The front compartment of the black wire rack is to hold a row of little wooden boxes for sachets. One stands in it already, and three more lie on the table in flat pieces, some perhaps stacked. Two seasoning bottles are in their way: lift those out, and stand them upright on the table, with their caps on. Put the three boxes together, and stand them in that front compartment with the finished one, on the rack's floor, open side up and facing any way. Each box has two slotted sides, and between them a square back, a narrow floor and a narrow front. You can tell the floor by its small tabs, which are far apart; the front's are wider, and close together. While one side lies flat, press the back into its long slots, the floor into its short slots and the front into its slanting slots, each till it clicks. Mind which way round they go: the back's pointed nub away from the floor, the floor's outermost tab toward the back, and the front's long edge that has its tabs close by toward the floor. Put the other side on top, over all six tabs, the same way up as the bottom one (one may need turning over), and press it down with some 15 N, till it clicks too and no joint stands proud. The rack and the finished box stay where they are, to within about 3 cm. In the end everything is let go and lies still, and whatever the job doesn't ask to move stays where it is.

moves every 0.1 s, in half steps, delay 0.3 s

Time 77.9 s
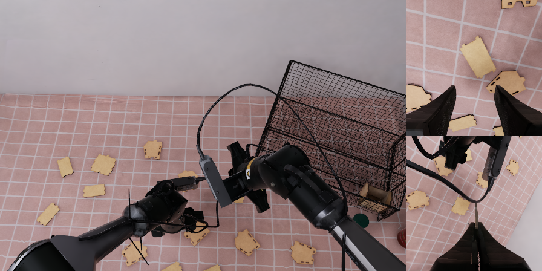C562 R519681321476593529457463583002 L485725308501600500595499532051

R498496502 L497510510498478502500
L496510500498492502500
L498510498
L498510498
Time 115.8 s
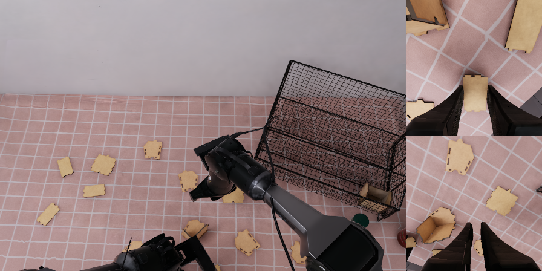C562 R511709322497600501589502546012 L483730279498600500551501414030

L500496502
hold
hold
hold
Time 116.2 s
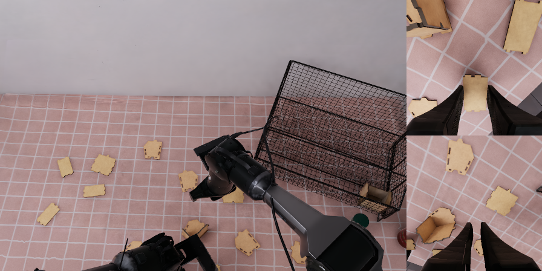C562 R511709322497600501589502546012 L483728280499600501550501414030

L503488506497482494490
L505476513494464487490
R502474502507512509500 L509452525483430474490
R503450504514522516500 L516438532474404465490
R507400511528544538500 L522428537467388458490
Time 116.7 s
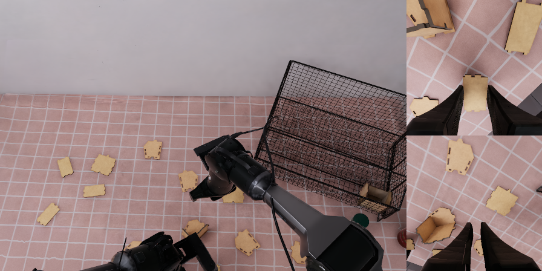C562 R511709322497600501589502546012 L483726281501600500556500417030

R508362517540560555500 L523428539461384457490
R494366501539562563500 L523432539455390456490
R478386481530556564500 L523434539453396456490
R448440433511542560508 L525438539449402456490
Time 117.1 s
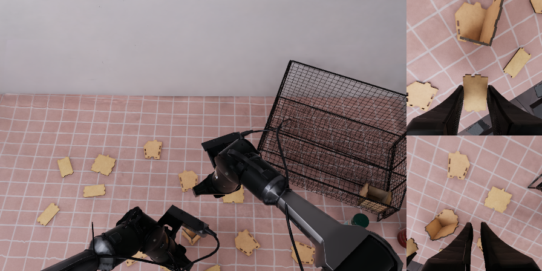C562 R513697323485598515595510531012 L485716288523597493589476462030

R420480396497528556508 L527440542445404455490
R418502393490516545505 L529440546437404452490
R432506413489512537500 L528442550432404449490
R460500451495506524500 L528448552424408446490
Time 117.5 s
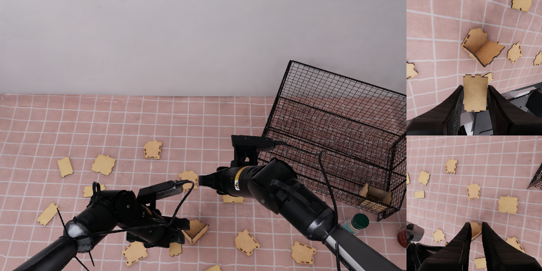C562 R510683318465588534594534509016 L488707294546588490588456517030

R479496477498504516500 L527456556420412444490
R489494491501502508500 L523468545429432451490
R493494493501500506500 L516480534442448461490
R495494495 L510492517463470475490
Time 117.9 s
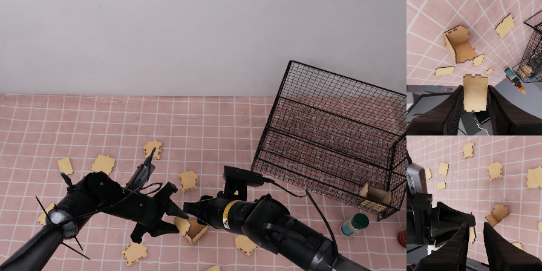C562 R500685305453582532587549501019 L492697304575566495544456578030

R495496495 L507498507480484485490
R495496495 L506502501489494493490
R497498496 L504506497493498495490
R498498498 L502506496492498497490
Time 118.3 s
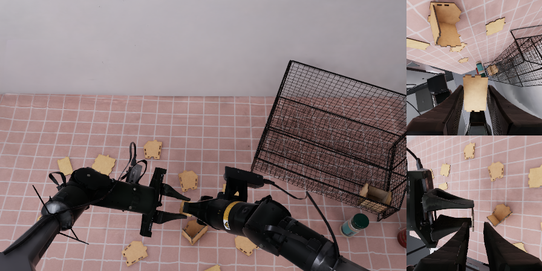C562 R500684306452581533586551500019 L493694309585553500519470594030

L502506496492498497490
L502504498494498497490
hold
hold
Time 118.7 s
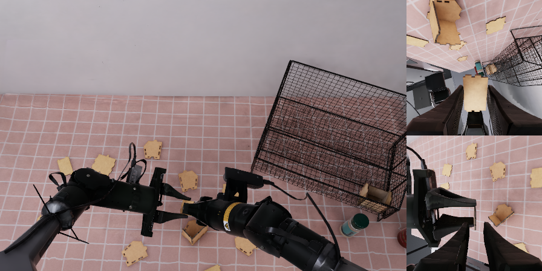C562 R500684305451581533586552501019 L494694309585552499518472594030

hold
hold
hold
R496508503
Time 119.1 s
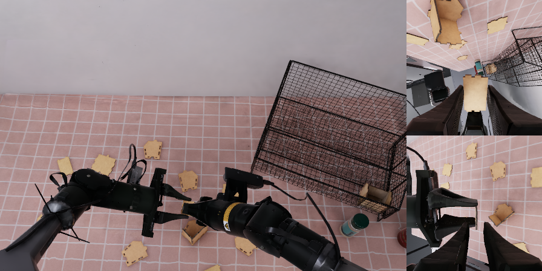C562 R499684305451581533586552501019 L494694308586551499518473595030

R491516507
R482532514
R476548517
R478552515
R482544512
R489528507
R494518503
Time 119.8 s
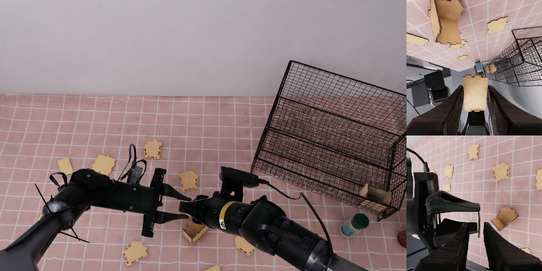C562 R497688307450580534585553501019 L494694308586551499518473595030

R496514502
R498514500
R498514500
R498510500
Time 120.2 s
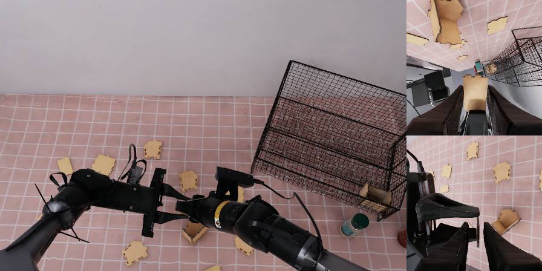C562 R496690308450580534585553501019 L494694308586551499518473595030

R498508500498498498481
R500504500500500498481
R500502500500500500493
hold
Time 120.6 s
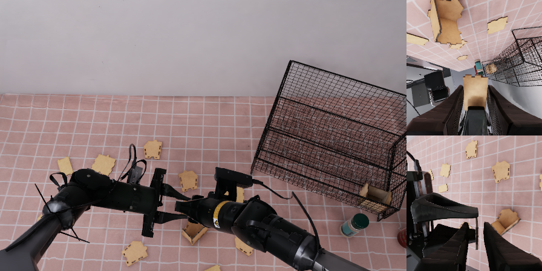C562 R495691308451581533586552501007 L494694308586551499518473595030

hold
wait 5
L500500500500500500520
L500500500500500500520
L500500500500500500514
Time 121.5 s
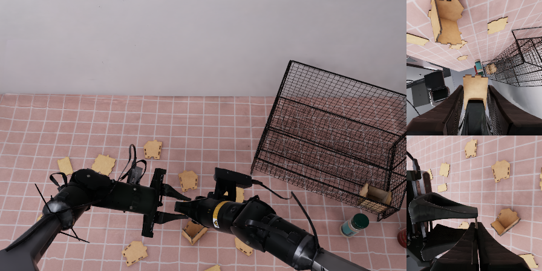C562 R495692308451581533585552501002 L494695308586552499518473595030

hold
hold
hold
hold
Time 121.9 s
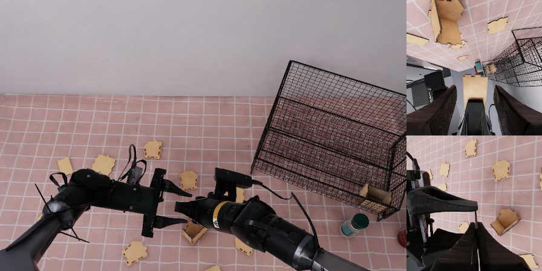C562 R495692308451581533585552501002 L494695308586552499518473595049

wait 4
R496508503487508490499 L486492500
R491520507472514481499 L470484500
R484540514452532462499 L451492524512514514521
R484556518438546446499 L438504547527528527521
R490574513442554447499 L438534583545550546511
R497584508455556452499 L443564606556564557500
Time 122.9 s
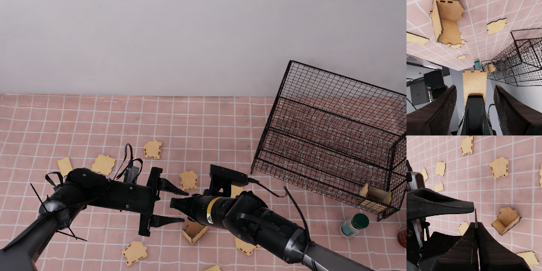C562 R493694310459588526589544490002 L490693310586552498518473595059

R509588493470540462499 L445584624563576566500
R516586486480524469499 L446590632566582568500
R518570482487512476499 L450588633562584570500
R516552486490506483499 L450584631560584570500
